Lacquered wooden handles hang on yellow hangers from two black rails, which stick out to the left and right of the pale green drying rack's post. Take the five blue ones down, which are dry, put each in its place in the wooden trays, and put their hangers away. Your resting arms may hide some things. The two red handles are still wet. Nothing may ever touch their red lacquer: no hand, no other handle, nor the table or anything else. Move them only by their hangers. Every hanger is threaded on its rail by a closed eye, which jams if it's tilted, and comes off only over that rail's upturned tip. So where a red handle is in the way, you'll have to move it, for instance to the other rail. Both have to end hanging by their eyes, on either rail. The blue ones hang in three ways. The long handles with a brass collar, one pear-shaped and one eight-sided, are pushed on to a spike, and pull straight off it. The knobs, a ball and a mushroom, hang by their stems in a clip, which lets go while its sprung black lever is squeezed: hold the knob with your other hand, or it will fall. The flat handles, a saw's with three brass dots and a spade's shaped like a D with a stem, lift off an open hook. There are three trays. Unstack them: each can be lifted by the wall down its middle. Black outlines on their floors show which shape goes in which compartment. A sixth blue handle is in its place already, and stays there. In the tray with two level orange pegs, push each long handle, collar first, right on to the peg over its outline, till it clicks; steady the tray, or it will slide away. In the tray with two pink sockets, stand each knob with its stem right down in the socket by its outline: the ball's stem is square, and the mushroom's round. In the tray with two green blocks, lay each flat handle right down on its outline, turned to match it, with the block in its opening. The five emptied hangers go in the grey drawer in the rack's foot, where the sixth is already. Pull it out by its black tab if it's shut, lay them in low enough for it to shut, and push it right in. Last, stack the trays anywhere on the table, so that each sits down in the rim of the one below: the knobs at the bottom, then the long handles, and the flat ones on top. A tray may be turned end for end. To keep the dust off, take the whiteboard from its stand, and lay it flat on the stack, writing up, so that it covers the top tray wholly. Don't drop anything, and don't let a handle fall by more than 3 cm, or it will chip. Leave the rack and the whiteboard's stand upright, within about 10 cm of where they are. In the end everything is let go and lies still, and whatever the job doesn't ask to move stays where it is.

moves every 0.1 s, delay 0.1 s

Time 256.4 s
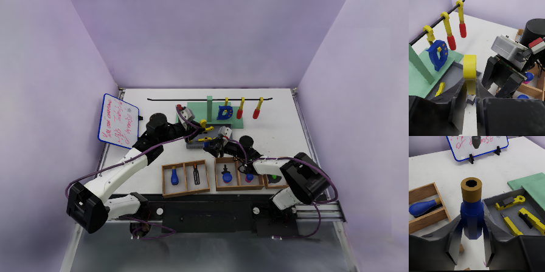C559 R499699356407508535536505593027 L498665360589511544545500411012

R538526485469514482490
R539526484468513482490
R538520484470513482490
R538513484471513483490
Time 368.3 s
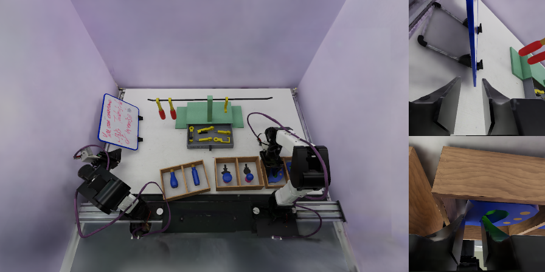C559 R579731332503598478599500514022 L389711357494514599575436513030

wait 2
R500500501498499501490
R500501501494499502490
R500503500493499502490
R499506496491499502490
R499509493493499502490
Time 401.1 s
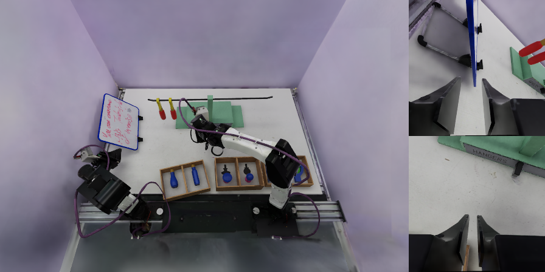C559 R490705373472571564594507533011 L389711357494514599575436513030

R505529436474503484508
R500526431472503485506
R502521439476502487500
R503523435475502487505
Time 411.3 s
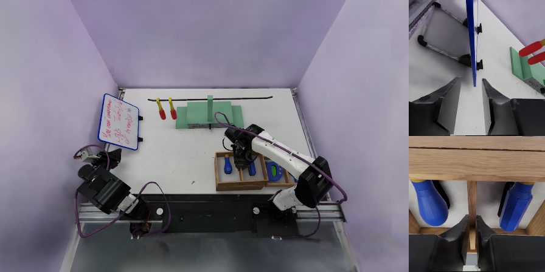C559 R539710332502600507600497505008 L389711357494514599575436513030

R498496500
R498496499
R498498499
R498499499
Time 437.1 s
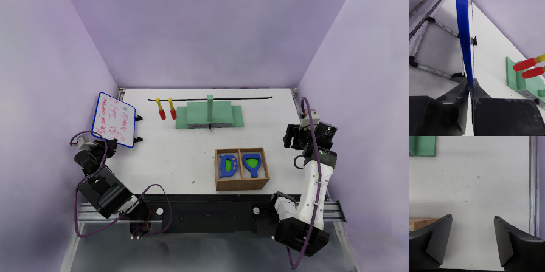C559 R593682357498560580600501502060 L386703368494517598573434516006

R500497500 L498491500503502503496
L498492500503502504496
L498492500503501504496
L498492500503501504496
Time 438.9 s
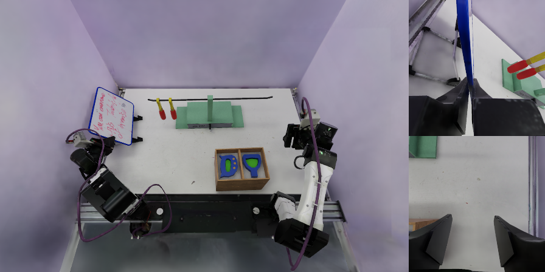C559 R593682357497558581600500503060 L386697368495513599576436512006

L510450499498500477496
L512459499496501473496
L512463499494501470496
L511463499494501470496
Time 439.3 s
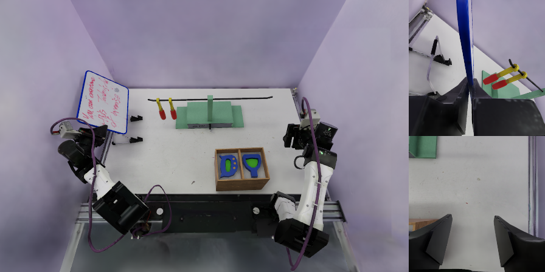C559 R593682357497558581600500503060 L387671368496505600571430506006

L511460499495501471496
L511457499495501471496
L515458498495502471496
L519459497495504470496
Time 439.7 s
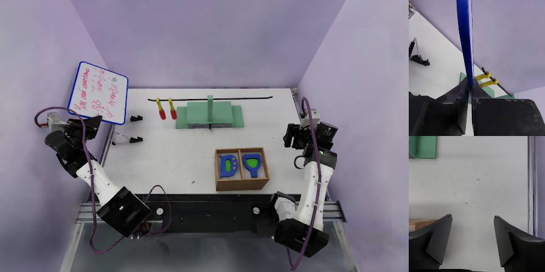C559 R593681357498558581600500503060 L389654368498504600558418504006

L529473494493510469496
L537486491492515469496
L543499489490520469496
L547505488490523470496
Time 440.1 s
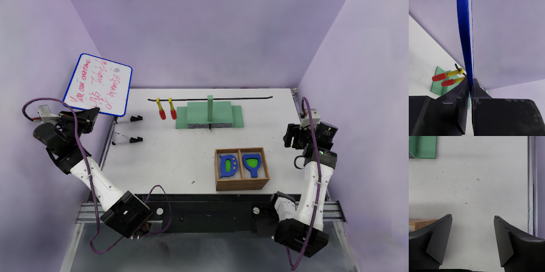C559 R593681357498558581600500503060 L396641366507503600542409500006

L550505487490524472496
L552503485491525474496
L553506484491526475496
L553510484491526476496
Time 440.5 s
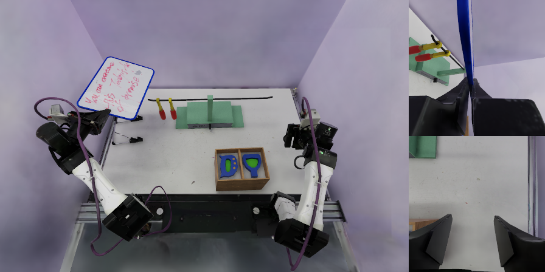C559 R593681357498558581600500503060 L409639362529503596525403496006

L539515489490520480496
L536518491490519482496
L536517491490518485496
L533519493491517486496
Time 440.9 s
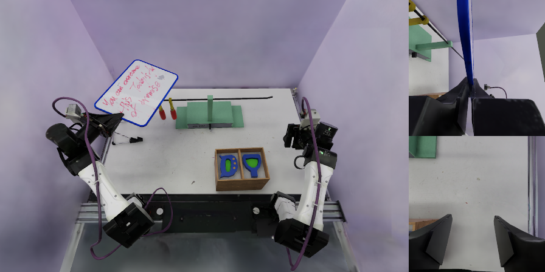C559 R593681357498558581600500503060 L423639357549501587513401494006

L538521492490518488496
L538522492491518490496
L537523493491517492496
L538525493490517492496
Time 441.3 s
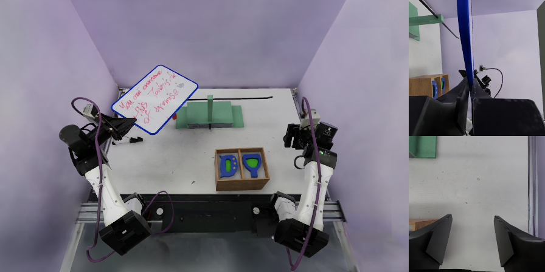C559 R593681357498558581600500503060 L434641354564499577508401493006

L538525494490516493496
L537526496489515494496
L538527496489515494496
L537527498489514495496
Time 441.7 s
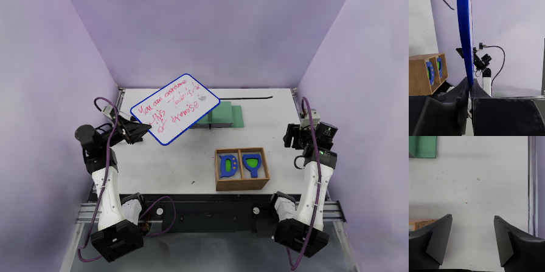C559 R593681357498558581600500503060 L450645348581499559505401491006

L534528500489512496496
L535530501489511496496
L535532503489511497496
L532533505488509497496
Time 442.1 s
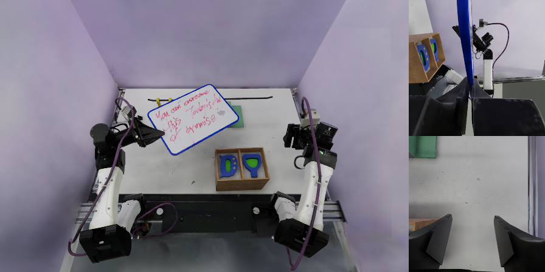C559 R593681357498558581600500503060 L462648343591499541503401490006

L533534505488509498496
L534535504489508499496
L531535505489507499496
L532536503490508500496
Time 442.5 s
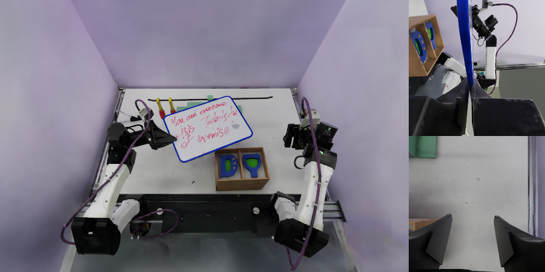C559 R593681357498558581600500503060 L473655341597499526501400492006

L532538503491508500496
L529535504491506500496
L532538501492507501496
L533538499493507501496
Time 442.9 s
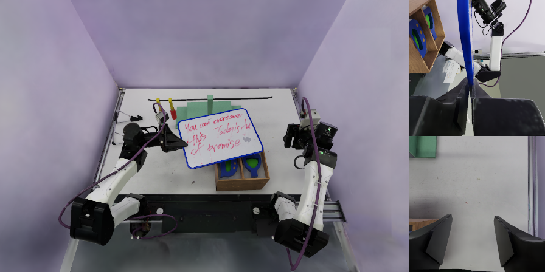C559 R593681357498558581600500503060 L482662339599499512500400494006

L529534500493506501496
L532538498492508501496
L531538497493508501496
L529534497493507501496
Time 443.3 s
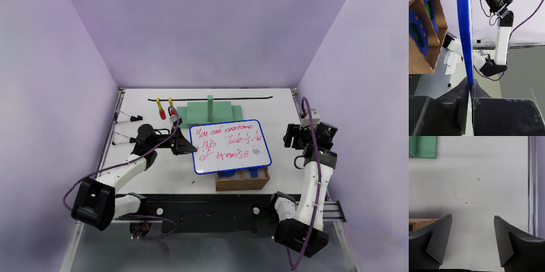C559 R593681357498558581600500503060 L492669337600499500499400494006

L527534495493506502496
L522529496494504502496
L520528497494503502496
L518527499493503503496
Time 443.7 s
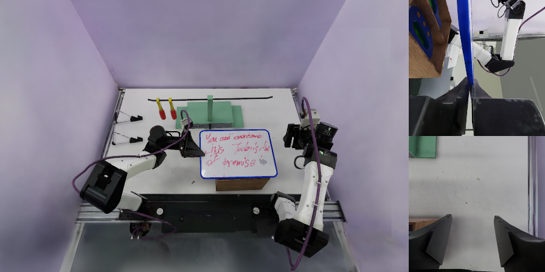C559 R593681357498558581600500503060 L499676335599499490499400494006

L515522500493501503496
L510520501494499502496
L508517502495498502496
L506519503495498502496
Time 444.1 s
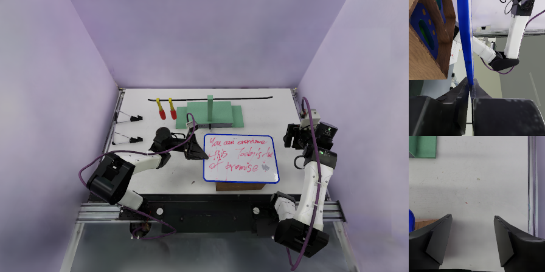C559 R593681357498558581600500503060 L502680334599499485499400495006

L506521502493498503496
L505523501492498503496
L505523500492498504496
L504521499492498504496
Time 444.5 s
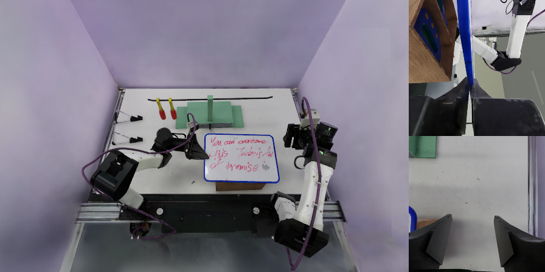C559 R593681357498558581600500503060 L503682335599498485497400493006

L504520498491498504496
L503519498491498504496
L503519498490498504496
L503519498490497505496
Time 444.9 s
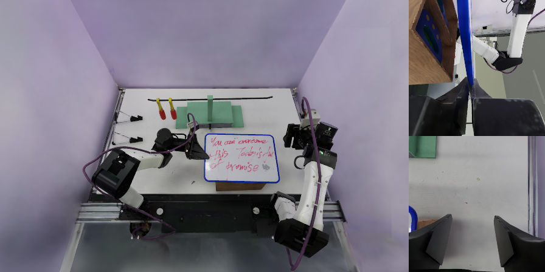C559 R593681357498558581600500503060 L503682335599498485497400491006

L503518498490497505496
L503516499490498505496
L503512502492498504496
L502507504494498503496
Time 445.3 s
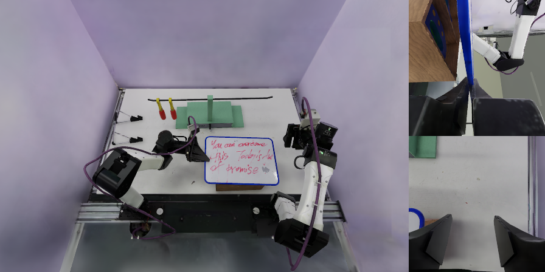C559 R593681357498558581600500503060 L503686334599499486499400496006

L501503502497498501496
hold
hold
L499498498
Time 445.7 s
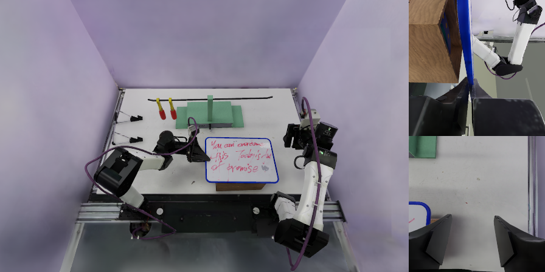C559 R593681357498558581600500503060 L504688335599501488501400501006

L499497498
L499498499
L499498499
L499498499
L499498499
L499498499
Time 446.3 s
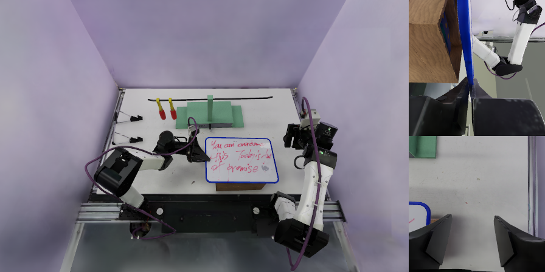C559 R593681357498558581600500503060 L504687335599501488501400501006

hold
hold
hold
hold
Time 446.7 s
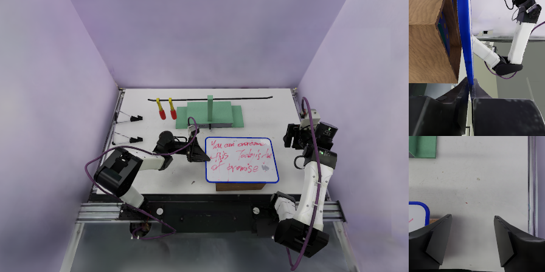C559 R593681357498558581600500503060 L504687335599500488500400500006

hold
L500506498500500499496
L499511497500499497496
L499515497500498497496
L499515498499498498496
L500509500501498497496
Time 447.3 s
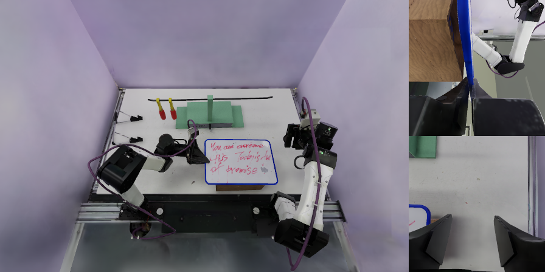C559 R593681357498558581600500503060 L503690334599499488499400501006

L501505501502498497496
L502507502
L502509502
L502508502
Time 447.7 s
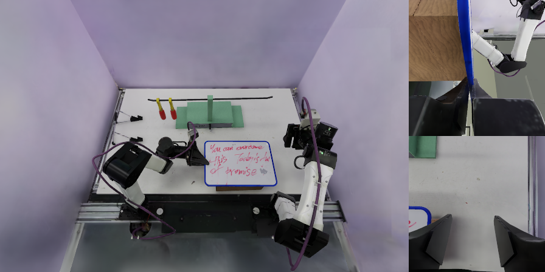C559 R593681357498558581600500503060 L503693333599497488497400500006

L502506502
L502505502
L502505502
L502504502
